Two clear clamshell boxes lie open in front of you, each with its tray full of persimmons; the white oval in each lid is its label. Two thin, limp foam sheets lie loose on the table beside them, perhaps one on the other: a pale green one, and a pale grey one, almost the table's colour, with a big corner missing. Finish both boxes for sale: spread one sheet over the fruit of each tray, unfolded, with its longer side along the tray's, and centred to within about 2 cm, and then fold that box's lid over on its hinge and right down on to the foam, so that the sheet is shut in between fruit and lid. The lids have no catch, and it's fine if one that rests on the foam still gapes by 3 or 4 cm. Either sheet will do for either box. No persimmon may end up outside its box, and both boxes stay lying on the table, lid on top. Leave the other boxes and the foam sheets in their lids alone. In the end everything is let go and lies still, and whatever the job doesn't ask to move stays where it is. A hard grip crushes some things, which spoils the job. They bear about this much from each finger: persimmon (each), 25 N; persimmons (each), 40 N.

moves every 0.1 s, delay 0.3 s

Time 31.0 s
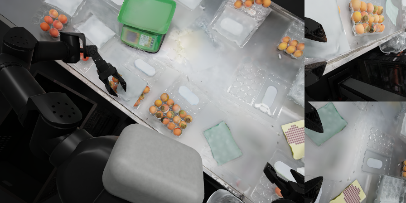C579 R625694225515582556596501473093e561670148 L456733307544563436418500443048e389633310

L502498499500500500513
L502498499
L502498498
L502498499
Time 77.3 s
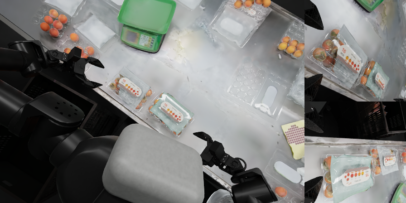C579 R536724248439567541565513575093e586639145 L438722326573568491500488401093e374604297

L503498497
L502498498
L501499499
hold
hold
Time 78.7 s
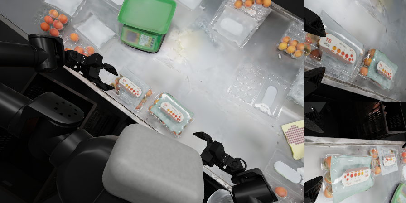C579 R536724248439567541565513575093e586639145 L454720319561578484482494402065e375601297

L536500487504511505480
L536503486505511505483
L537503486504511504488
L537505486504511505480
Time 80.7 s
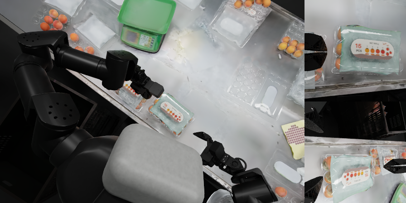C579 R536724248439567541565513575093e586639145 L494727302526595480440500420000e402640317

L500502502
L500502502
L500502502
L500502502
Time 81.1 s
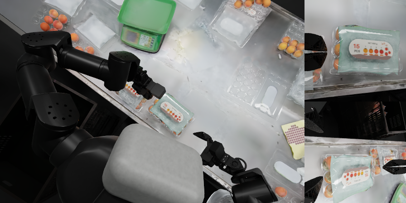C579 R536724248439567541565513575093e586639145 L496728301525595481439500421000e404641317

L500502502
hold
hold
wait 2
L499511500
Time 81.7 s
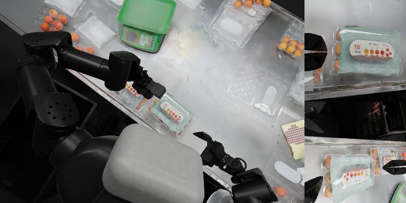C579 R536724248439567541565513575093e586639145 L496728302525595481439500421000e404641317

L499522500
L497525499
L497522499
L497516500
L496512500
L495506503
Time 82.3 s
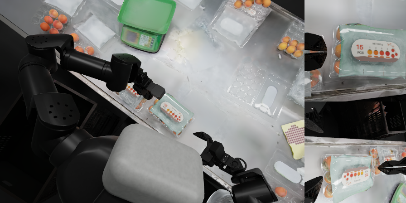C579 R536724248439567541565513575093e586639145 L496736302525595481439501421000e405643316

L492502505
L491501507
L490501508
L490501508
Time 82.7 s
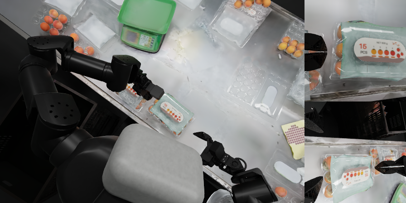C579 R536724248439567541565513575093e586639145 L495739303525595481439500421000e404644316

L490502508
L493502506
L495501504
L499495501
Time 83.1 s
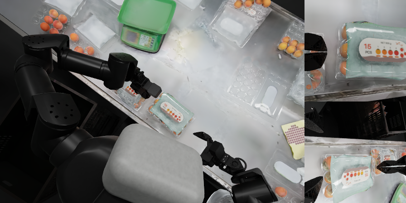C579 R536724248439567541565513575093e586639145 L492739305525595480438500421000e402642315

L501488499
L503475497500500500518
L505465496500501499518
L503460500501501499540
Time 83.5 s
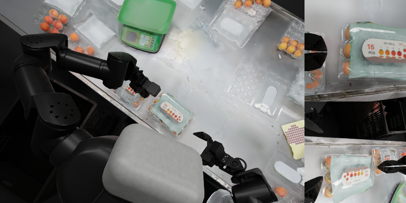C579 R536724248439567541565513575093e586639145 L491738306524595481439500421000e401641316

L500458502501501499540
L499463503501500499540
L498468503501500499540
L499482501500501499540
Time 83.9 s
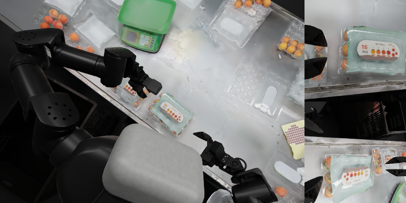C579 R536724248439567541565513575093e586639145 L491725305524595481439499421031e400637317

L501493501500501499529
L500498498500500500515
L500499499500500500506
L501499498
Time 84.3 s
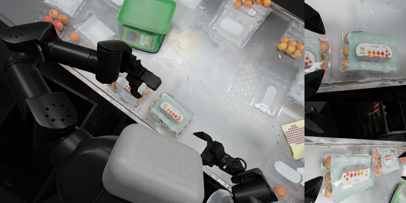C579 R536724248439567541565513575093e586639145 L490716307524595481439500421082e398632317

L501499498
hold
hold
hold
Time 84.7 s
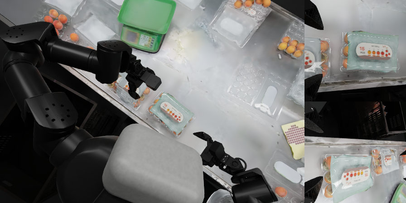C579 R536724248439567541565513575093e586639145 L490716307524595481439500421093e398632317

hold
hold
hold
hold
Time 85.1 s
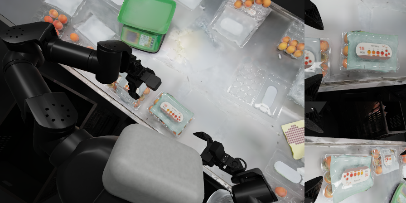C579 R536724248439567541565513575093e586639145 L490716306524595481439500421093e398632317

hold
hold
hold
hold
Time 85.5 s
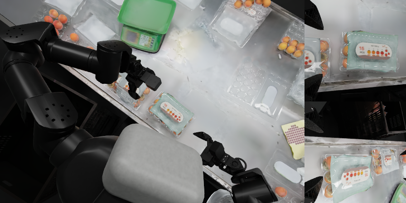C579 R536724248439567541565513575093e586639145 L490716306524595481439500421093e398632317

hold
hold
hold
hold
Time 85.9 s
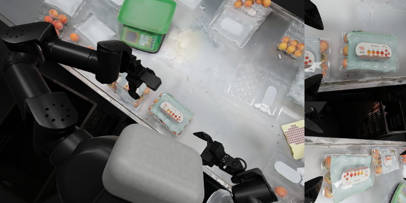C579 R536724248439567541565513575093e586639145 L490716306524595481439500421093e398632317

done
